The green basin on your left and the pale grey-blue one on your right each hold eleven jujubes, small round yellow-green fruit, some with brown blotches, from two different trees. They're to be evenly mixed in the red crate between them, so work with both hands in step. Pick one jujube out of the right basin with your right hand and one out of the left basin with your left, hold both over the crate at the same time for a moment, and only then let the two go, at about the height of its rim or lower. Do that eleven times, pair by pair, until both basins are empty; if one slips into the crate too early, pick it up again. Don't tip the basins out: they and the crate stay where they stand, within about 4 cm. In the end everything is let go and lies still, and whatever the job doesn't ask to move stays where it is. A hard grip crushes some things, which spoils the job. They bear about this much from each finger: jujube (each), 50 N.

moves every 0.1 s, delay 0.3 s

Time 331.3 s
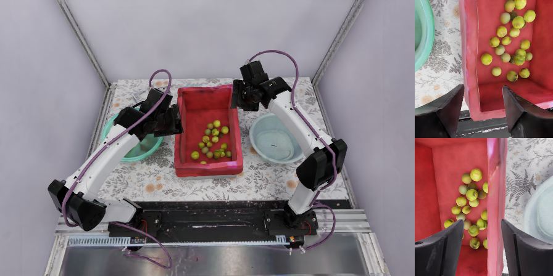C560 R529678393479579558597524501051 L469677365519579559597475503051

hold
hold
hold
hold
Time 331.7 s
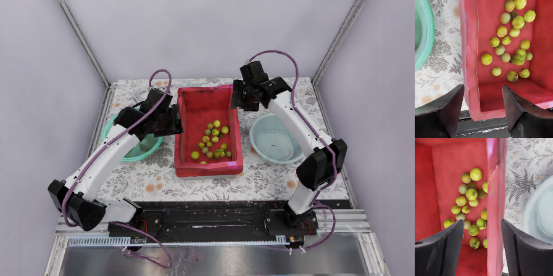C560 R529678392479579558597524501051 L469677365519579559597475503051

done
